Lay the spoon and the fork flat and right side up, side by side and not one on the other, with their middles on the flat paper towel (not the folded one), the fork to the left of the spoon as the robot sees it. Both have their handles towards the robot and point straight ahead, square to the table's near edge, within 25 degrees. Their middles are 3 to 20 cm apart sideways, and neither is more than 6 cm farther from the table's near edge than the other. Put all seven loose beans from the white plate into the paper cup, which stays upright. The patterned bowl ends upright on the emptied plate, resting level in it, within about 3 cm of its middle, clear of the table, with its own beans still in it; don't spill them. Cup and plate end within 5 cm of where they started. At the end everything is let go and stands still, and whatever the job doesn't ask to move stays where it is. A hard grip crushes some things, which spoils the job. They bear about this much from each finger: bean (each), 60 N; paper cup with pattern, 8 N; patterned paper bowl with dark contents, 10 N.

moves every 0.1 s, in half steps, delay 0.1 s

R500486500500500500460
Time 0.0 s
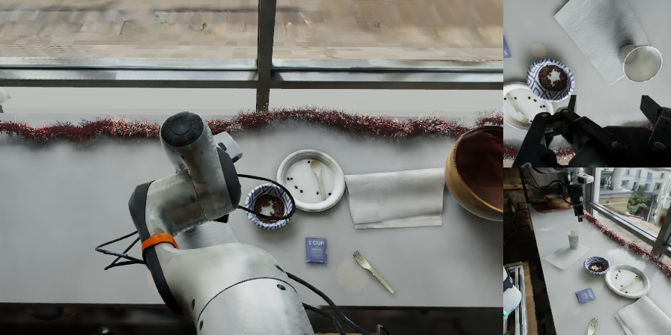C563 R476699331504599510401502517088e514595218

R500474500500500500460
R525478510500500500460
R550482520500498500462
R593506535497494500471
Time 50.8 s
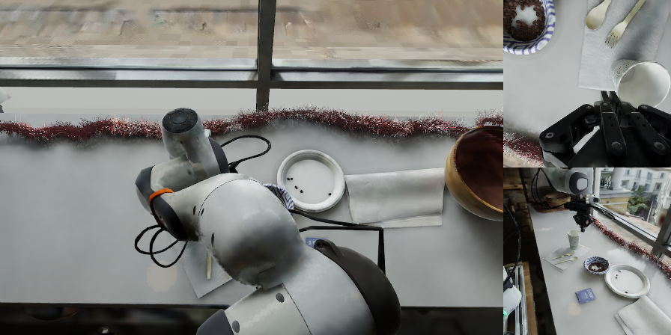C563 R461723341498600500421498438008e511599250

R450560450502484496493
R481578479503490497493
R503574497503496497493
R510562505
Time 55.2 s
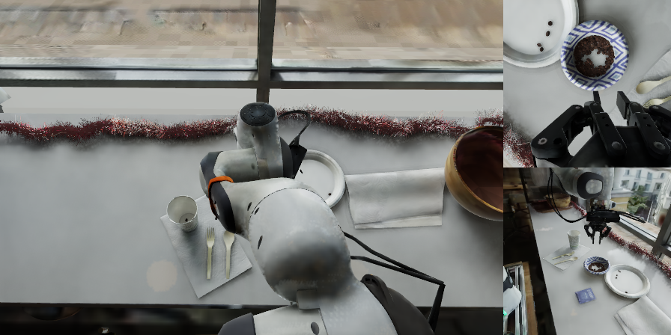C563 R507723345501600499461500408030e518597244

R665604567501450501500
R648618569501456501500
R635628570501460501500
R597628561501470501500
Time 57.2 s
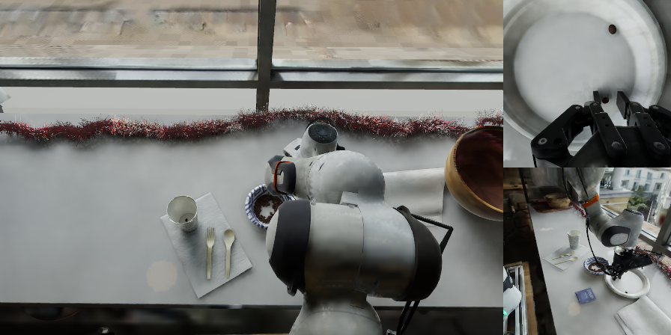C563 R543758357500600499494499400030e532611274

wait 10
R497498497
hold
hold
hold
hold
hold
R497500497500502500470
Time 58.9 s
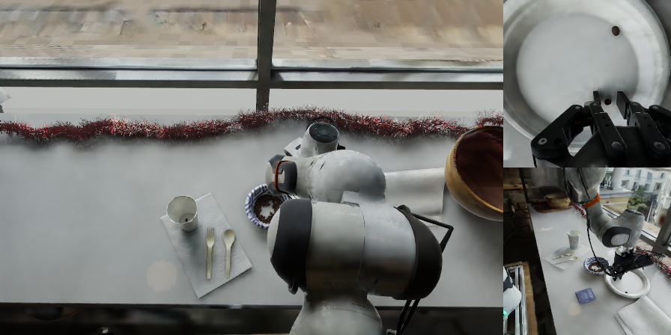C563 R543758358500600500494500400030e532612275

R497500497500502500470
R499502496500502500472
R500502494500502500481
R500502494499502501490
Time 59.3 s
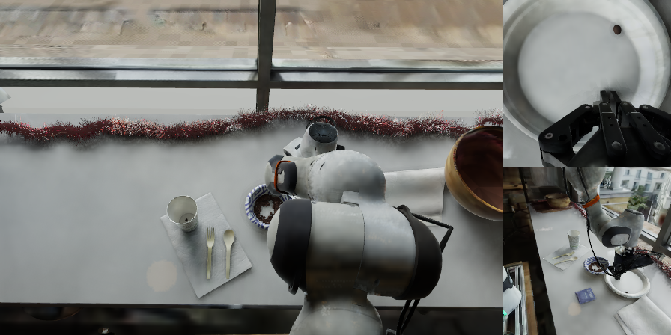C563 R543758358500600500494500400010e532612275

R500502494499502501491
R500502494499502501491
R500502494
R500502494
R500502494
R500488494
R500474494
R491432492500508500491
R481392493500512500491
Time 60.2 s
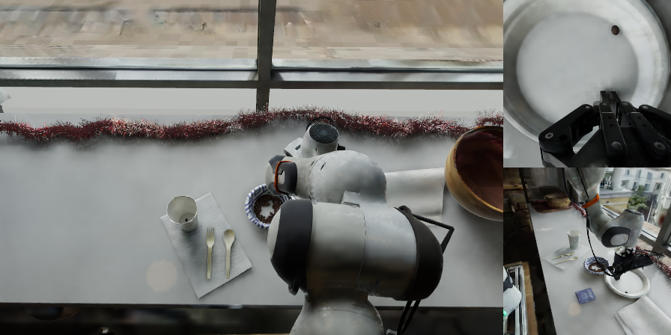C563 R543758357500600500494500400010e532611273

R443350487500526500491
R408326478500538500491
R369330464501552501491
R343346453503560500491
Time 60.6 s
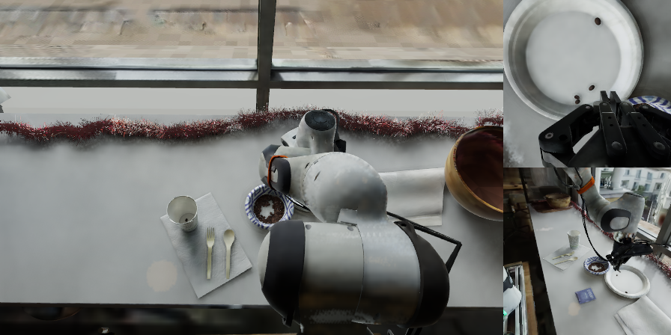C563 R536741356500600499481499402010e528605264

R326374444503568500491
R319396439500572500491
R315418440501576501491
R315432443501576501491
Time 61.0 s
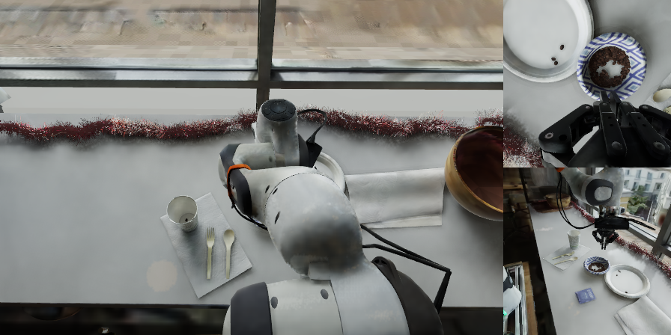C563 R510725349501600499450500414010e519598248

R312450446501576501491
R310462447501576501491
R309482448500572503491
R309498448500566503491
